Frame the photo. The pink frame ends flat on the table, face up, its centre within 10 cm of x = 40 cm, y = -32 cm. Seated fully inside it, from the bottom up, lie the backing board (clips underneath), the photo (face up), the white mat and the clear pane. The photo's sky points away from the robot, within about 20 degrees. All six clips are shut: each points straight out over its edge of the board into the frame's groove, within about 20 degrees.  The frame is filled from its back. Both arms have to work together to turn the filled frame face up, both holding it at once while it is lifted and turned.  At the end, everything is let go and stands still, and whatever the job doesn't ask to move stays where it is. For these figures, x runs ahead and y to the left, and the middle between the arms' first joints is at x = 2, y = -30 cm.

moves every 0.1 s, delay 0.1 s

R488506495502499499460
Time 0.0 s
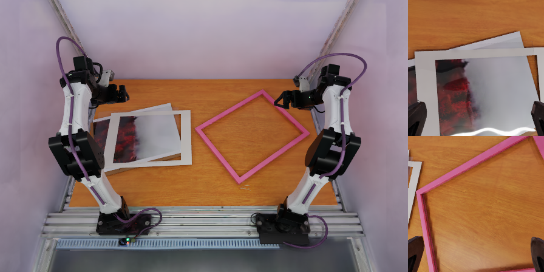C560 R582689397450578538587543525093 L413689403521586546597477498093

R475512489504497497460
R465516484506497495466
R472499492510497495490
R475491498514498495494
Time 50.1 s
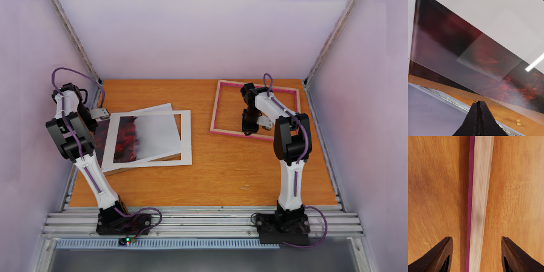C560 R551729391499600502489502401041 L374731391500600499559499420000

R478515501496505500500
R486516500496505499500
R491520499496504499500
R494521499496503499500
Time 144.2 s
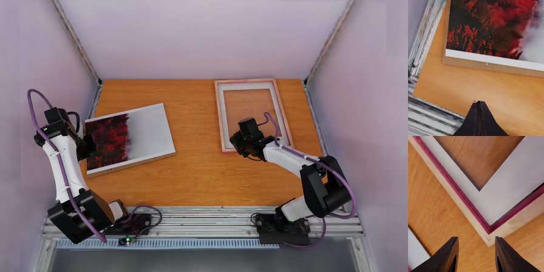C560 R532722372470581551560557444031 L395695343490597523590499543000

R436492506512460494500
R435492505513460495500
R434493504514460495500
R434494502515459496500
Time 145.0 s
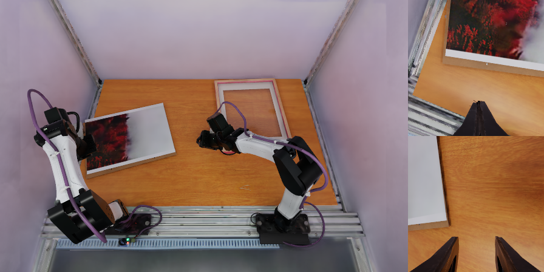C560 R495721372446577535584553513031 L395695343490597523590499543000

R433495493518460500500
R434496492518459501500
R435498489518460501500
R436499488518460502500
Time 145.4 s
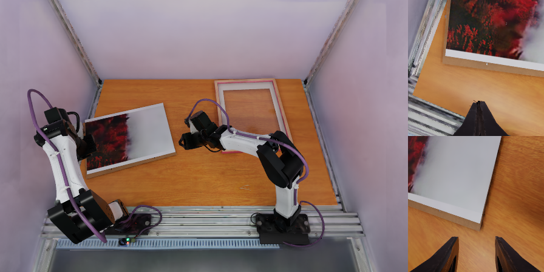C560 R476720370436573525573548550031 L395695343490597523590499543000

R437500485518460503500
R438502482518460503500
R440504480518460504500
R441505478518460504500
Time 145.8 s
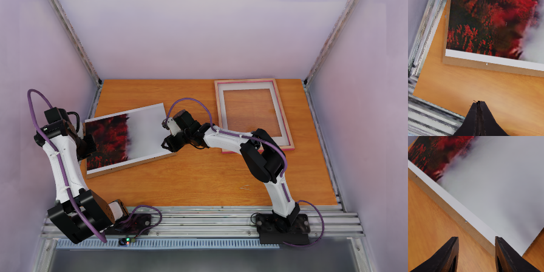C560 R457720368428568512549538579031 L395695343490597523590499543000

R442507476518460505500
R444508475518460506500
R446511473518461507500
R448514471518461508500
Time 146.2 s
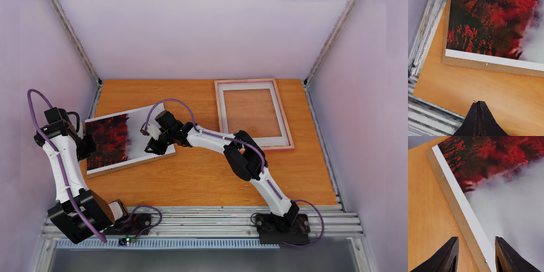C560 R438721363422563498516523596031 L395695343490597523590499543000

R454522471516464508500
R460530472514466508500
R477535477508476505500
R491537484504484502500
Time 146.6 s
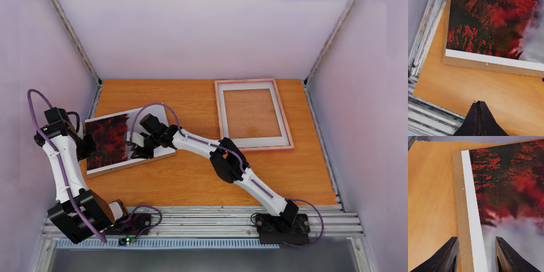C560 R423726358420558484484505599031 L395695343490597523590499543000

R501526488500491500500
R501512492500493501500
R500509493499495501500
R501509494498495501500
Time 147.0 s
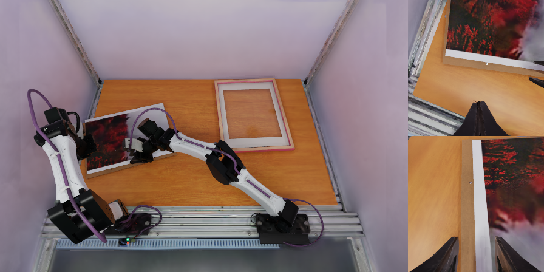C560 R421731355422559480477502597031 L395695343490597523590499543000

R501509494498496501500
R501509494498496501500
R500509494498496501500
R500509496498497500500
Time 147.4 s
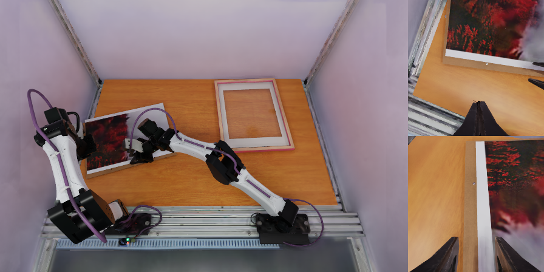C560 R421731354422558478475502597031 L395695343490597523590499543000

R500508498
R500503500
R499494501
R498489502
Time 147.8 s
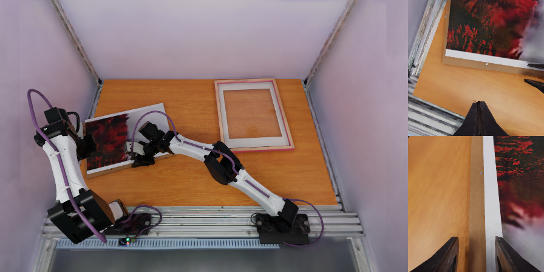C560 R422736353423559475472505596031 L395695343490597523590499543000

R498490502
R498490502
R498491502
R499493501
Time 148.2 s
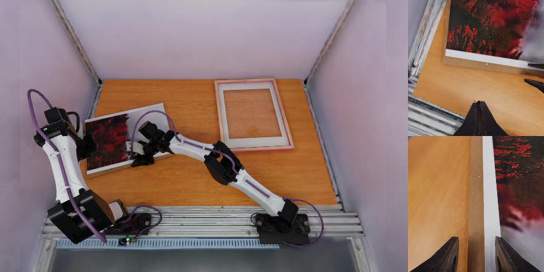C560 R422735353423558475472504596031 L395695343490597523590499543000

R500495501
R501497500
R501498500
R500498500
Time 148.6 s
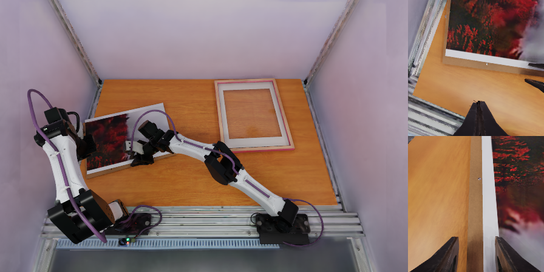C560 R421735353422558475472504596031 L395695343490597523590499543000

R500503503
R499507504
R498509506
R499511506
R501519504
R504528502499501497500
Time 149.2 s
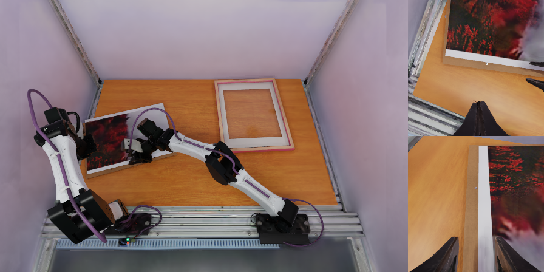C560 R420731354421556476472502596031 L395695343490597523590499543000

R504530502499501497500
R504532502499501497500
R504534502499501497500
R504534502499501497500
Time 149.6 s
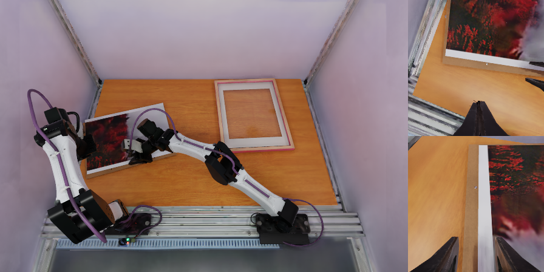C560 R420732354421556476472501596031 L395695343490597523590499543000

R504533502498501497500
R504532502498501497500
R505530502498501497500
R505529502498501497500
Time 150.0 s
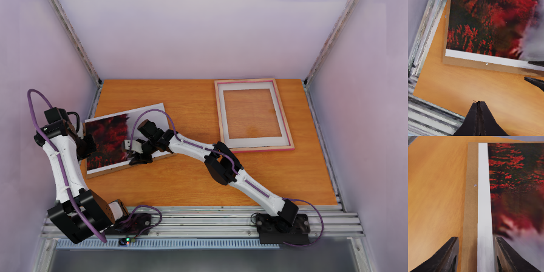C560 R420733354421556476472501596031 L395695343490597523590499543000

R505528502498501497500
R504525502498501497500
R504517502
R502507503
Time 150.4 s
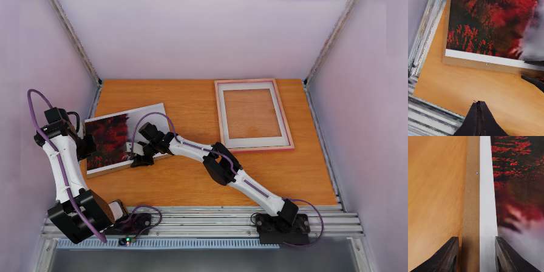C560 R420738354421557475472503596031 L395695343490597523590499543000

R503507502
R503507502
R503507502
R503506502
R503506502
R503506502
R503506502
R503506501
R503506502
R503506501
R503505501
R503505501
R503505501
R502505500
R502505500
R502504500
R502504500
R502504500
R502504500
R502504500
R502504500
R502504501
R501503501
R501503501
R501503501
R501503501
R501503501
R501502501
R501502501
R501502501
R501502500
R501502501
R500503502500500499470
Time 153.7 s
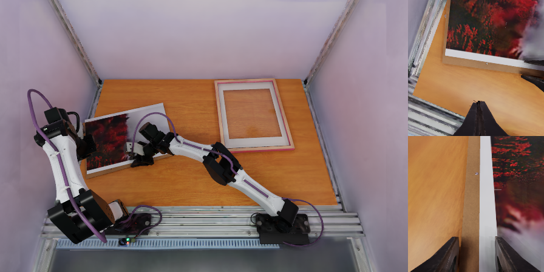C560 R420738354421556475472502596031 L395695343490597523590499543000

R500503503500500499470
R500503500499499499484
R499503495500499499492
R499503495500499499492
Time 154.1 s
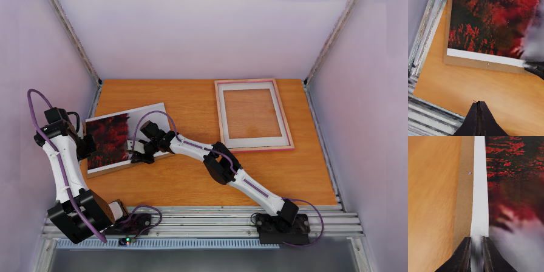C560 R420738356421556476473502596009 L395695343490597523590499543000

R499503495500499499492
R499503494
R499503495
R499503495
R499503495
R499503495
R499503495
R499503495
R499502495
R499503495
R500498495502499500492
R501493496
R506480497506500501492
R510466499509500502492
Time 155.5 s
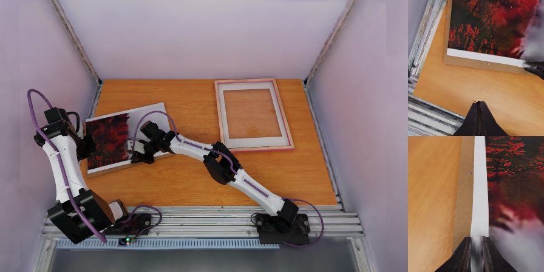C560 R421739356420556476473502596009 L395695343490597523590499543000

R517446503514502503492
R519426508518503505492
R511428509517502507492
R509410514519503511492
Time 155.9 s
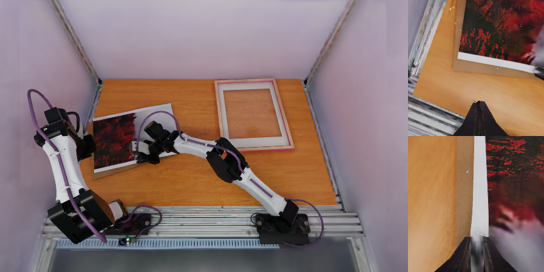C560 R429737356425563482477500597009 L395695343490597523590499543000

R497413512516500514492
R491415507515498516492
R483417505513496519492
R478419500512494520492
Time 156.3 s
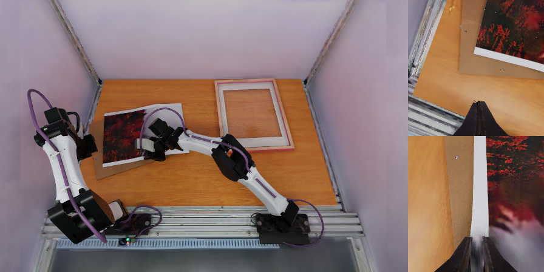C560 R436736360429570490482496598009 L395695343490597523590499543000

R477418498512493521492
R477418498512494521492
R477420499511494521492
R478425498510494520492
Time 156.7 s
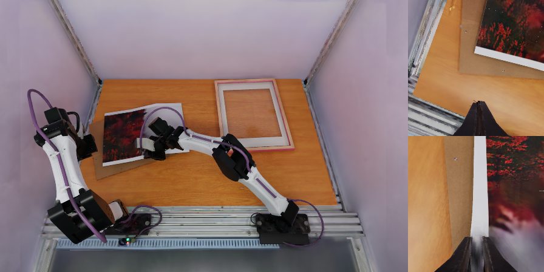C560 R435733360428569491482494598009 L395695343490597523590499543000

R491416504512497518492
R507414510512502514492
R521414514512507509492
R530420520510512506492
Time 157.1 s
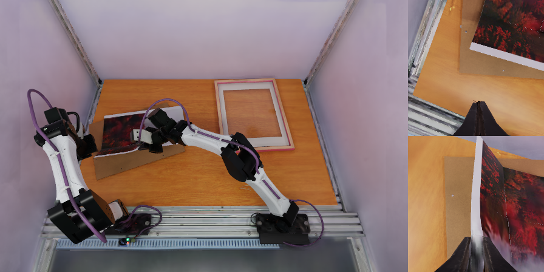C560 R434711361420559496481482596009 L395695343490597523590499543000

R537431529509518502492
R544446536506524499492
R548456539503528496492
R549463539501531496492
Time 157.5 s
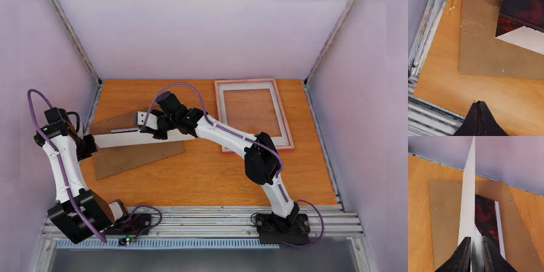C560 R443685366416553512494469595009 L395695343490597523590499543000

R549464540499533496492
R546470540495534498492
R544475539491534499492
R538476538487533502492
